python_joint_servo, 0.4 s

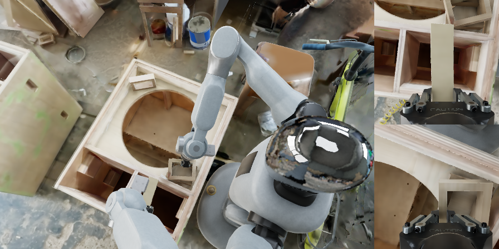R joints -137 -70 91 119 -20 11 -61, 330 6 746, 15 6 -99, -40 91 0, 15. L joints 80 65 -35 -118 -78 22 39, 360 261 884, 0 0 -100, -98 -18 0, 39. Camera 198 223 1875, 16 -32 -93, -90 -44 0
right.servo_j([-2.397, -1.220, 1.581, 2.069, -0.350, 0.192, -1.062])
right.gripper.move(0.015)
left.servo_j([1.405, 1.132, -0.604, -2.060, -1.360, 0.384, 0.682])
left.gripper.move(0.039)

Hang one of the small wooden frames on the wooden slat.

right.servo_j([-2.340, -1.143, 1.623, 2.116, -0.310, 0.234, -1.041])
right.gripper.move(0.000)
left.gripper.move(0.000)
